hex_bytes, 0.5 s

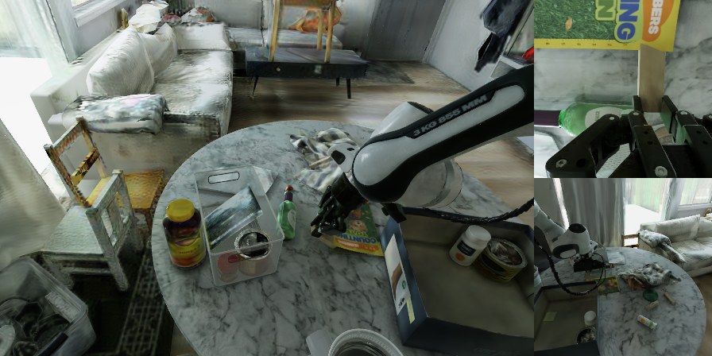R 152 524 464, -37 93 3, -7 1 -100, 24. Camera 587, 4 63 77, 100 -6 0

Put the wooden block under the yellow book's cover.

9287238B9801C4D810FF5
